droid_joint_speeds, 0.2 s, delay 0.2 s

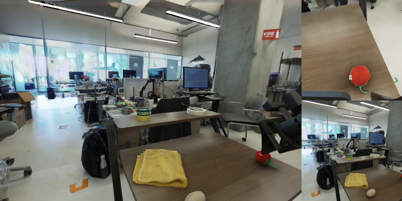R joints -13 145 109 -10 0 1, 589 -138 80, 67 -15 -73, -23 -97 -2, 73. Camera 361 471 342, 90 -40 -18, -40 -92 3

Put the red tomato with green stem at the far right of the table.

[-0.03, 0.01, -0.01, 0.01, -0.02, -0.02, 0.02]
